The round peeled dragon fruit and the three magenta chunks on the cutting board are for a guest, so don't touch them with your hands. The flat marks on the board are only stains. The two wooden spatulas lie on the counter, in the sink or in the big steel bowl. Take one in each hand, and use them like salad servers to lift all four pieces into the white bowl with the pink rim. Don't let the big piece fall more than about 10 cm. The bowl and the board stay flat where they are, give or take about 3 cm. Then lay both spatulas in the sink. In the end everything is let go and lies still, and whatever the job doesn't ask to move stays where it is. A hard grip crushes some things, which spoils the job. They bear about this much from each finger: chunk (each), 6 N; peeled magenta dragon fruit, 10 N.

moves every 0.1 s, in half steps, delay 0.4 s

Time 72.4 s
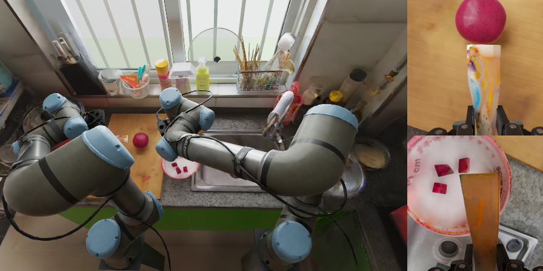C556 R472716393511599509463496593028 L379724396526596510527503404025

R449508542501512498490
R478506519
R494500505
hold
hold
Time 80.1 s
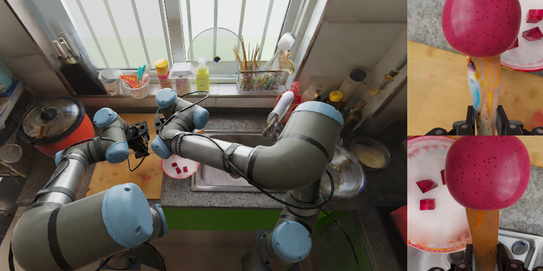C556 R473721393513599507480496598028 L427728382526596510527503404025

R527506488 L529508484
R527508488 L529508484
R527508488 L529510484
R530508487 L529512484
R527508488 L526510485
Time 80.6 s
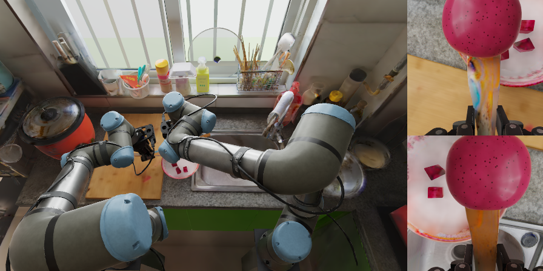C556 R479722390513599507480496598028 L433729379526596510527503404025

R527510488 L526512485
R527512488 L526514485
R527514488 L529516484
R527514488 L526516485
R516510492 L517514490
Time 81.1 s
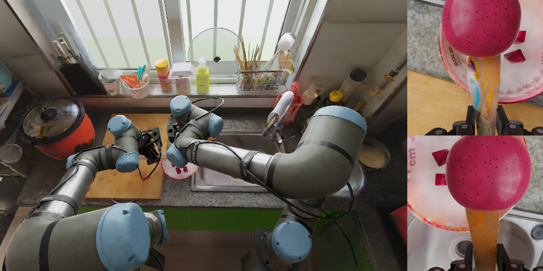C556 R485724387513599507480496598028 L440731376526596510527503404025

R507508498 L508512493
R508506503 L492508494
R518506506 L483506492
R526500505 L475498494
R525490506 L476494492
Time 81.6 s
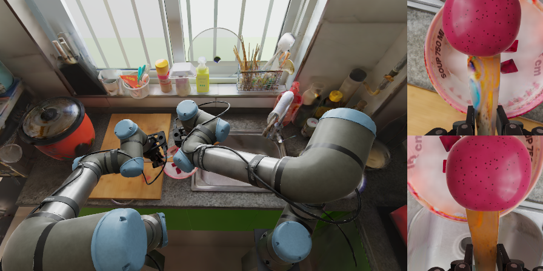C556 R490727384513599507480496598028 L445733374526596510527503404025

R524488505 L476492492
R525492506 L476492492
R525494506 L476494492
R526494505 L476494492
R532454507 L472458491
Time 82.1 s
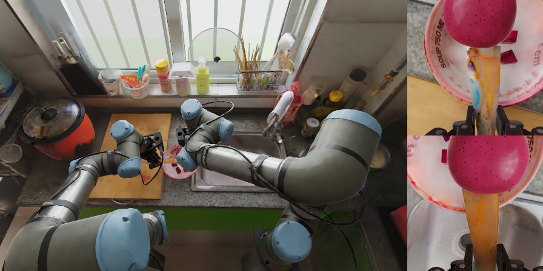C556 R494726385512599507480496598028 L441733373526596510527503404025

R537418508 L464418488
R528420509 L470420493
R516456505 L482456497
R504488501 L496492499
R502494501 L497496500
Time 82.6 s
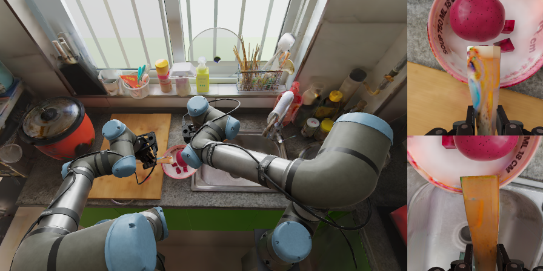C556 R501721386513599507480496598028 L435728371526596510527502404025

hold
hold
R519528494498504499490
R565588474496514499490
R611640448491522498490
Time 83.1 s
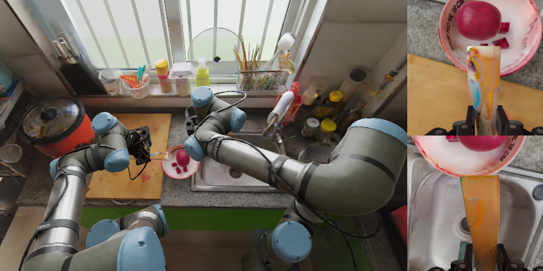C556 R504713387513599507480496598028 L432720370526596510527503404025

R609628444491520498490
R561566468496510499490
R517518490
hold
hold
hold
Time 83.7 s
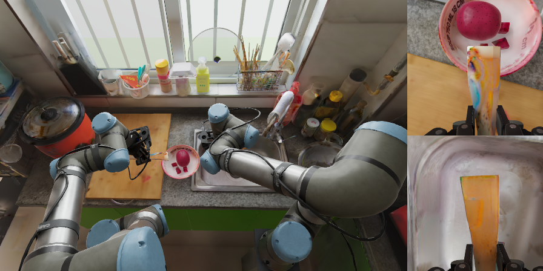C556 R520733380514599501490500600028 L432720370526596510527503404025

R500506500
R496520505500502503490
R491542508498504506490
R489564512497506510490
R489580514496506515490
R492592514497506518490
R494600511497508520490
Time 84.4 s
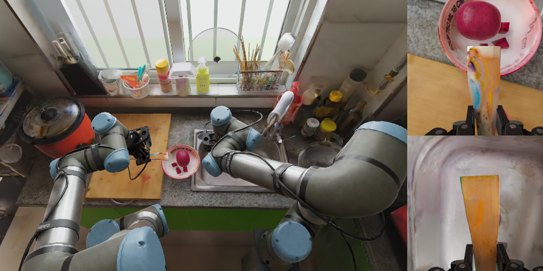C556 R520736380513599501491500600028 L432720370526596510527503404025

R498604509497508520490
R504606505499508522490
R507602500499508522490
R513596492499508522490
R516586489499506522490
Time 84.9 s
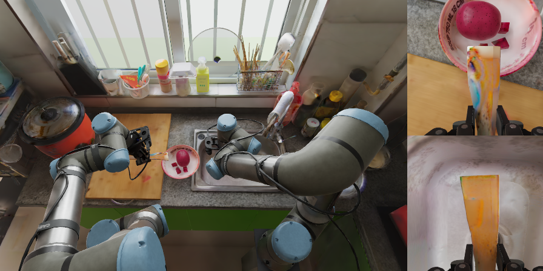C556 R518755383500600499497501600028 L432720370526596510527503404025

R519576484500504520490
R519564482501504518490
R519552482501504516490
R518540483502504514490
R514528485502504511490
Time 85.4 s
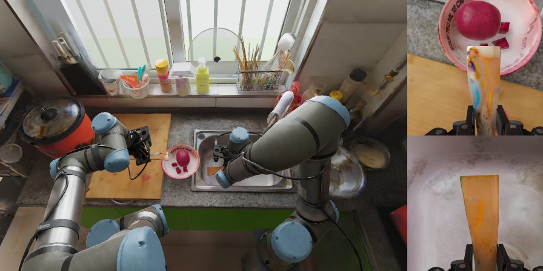C556 R520774383484599499502501600028 L432720370526596510527503404025

R508516489501502506490
R504508495
hold
hold
hold
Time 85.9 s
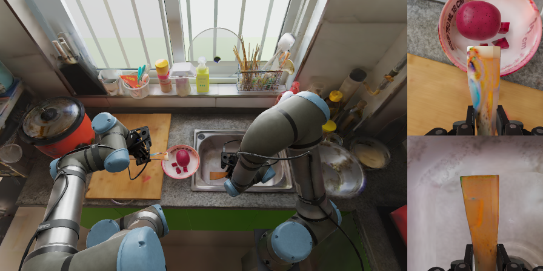C556 R524786379471596502505500600028 L432720370526596510527503404025

hold
R500514500
R500524500
R500530500
R500516500500500500523
R500506500500500500523
R499500502500500500523
R499500502500500500515
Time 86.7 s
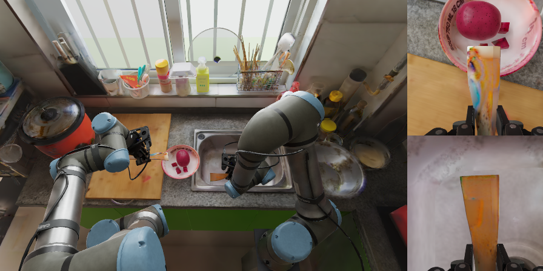C556 R524789378471596501505500600028 L432720370526596510527503404025

hold
hold
hold
hold
hold
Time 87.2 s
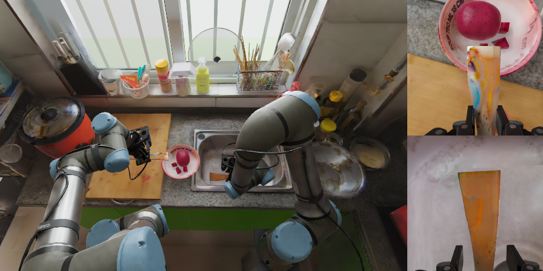C556 R524790378471596501505500600050 L432720370526596510527503404025

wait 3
R500456500
R498414499
R495378494500504487500
R492382487498506473500
R490382483499508462500
R490384483497508460500
R494386475498508466500
R498388469498508473500
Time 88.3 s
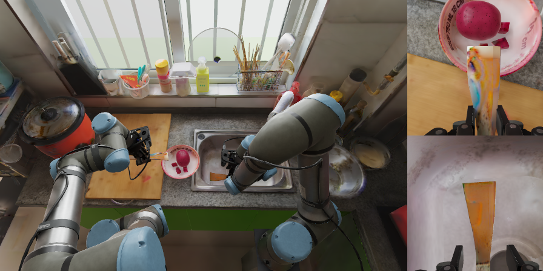C556 R524776378476597501506501600050 L432720370526596510527503404025

R511394456500508487500
R516396449501510498500
R522400441501510506500
R524402438501510506500
R525404436501508506500
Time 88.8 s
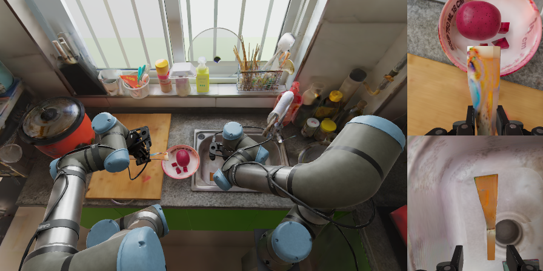C556 R523750372502600499513500599050 L432720370526596510527503404025

R525404436501508506500
R525404436501508506500
R524402438501510506500
R524400438501510506500
R524400438501510506500
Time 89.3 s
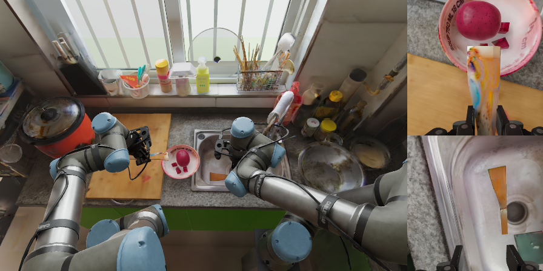C556 R528727359499600500520500598050 L432720370526596510527503404025

R516438459502506504500
R506474482
hold
hold
hold
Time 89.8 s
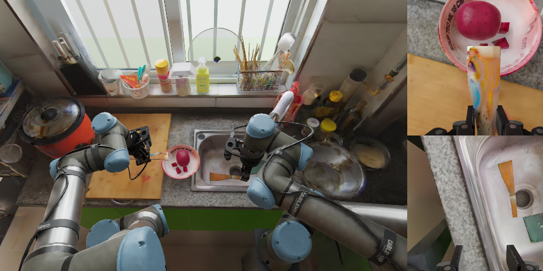C556 R533706345495600501527500596050 L432720370526596510527503404025

L507496508
L524486528498502503490
L551472558495506506490
L584464585493510510490
L619466602493510510490
L651476606494510511490
L675488596496510512490
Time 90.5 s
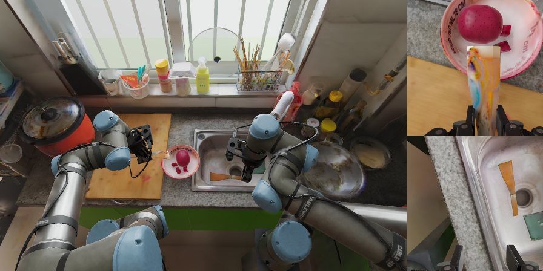C556 R534704344495600502528500596050 L434719373525596509526502404025

L680500577499510512490
L660508553500508510490
L610508530501504506490
L552504511
L513500502
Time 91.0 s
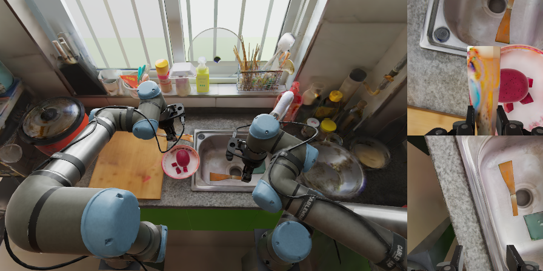C556 R534704344495600502528500596050 L460713393518598503519499402025

hold
hold
hold
L511510506
L538538516498502506490
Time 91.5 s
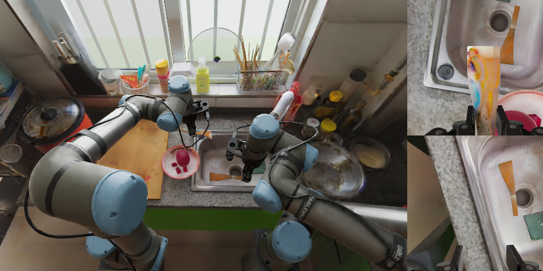C556 R534704344495600502528500596050 L482715400514599502516500401025

L578582529494506511490
L620628533494508518490
L649668524494508521490
L665696504498510523490
L660708483499510522490
L644700465500510520490
L613668460501506516490
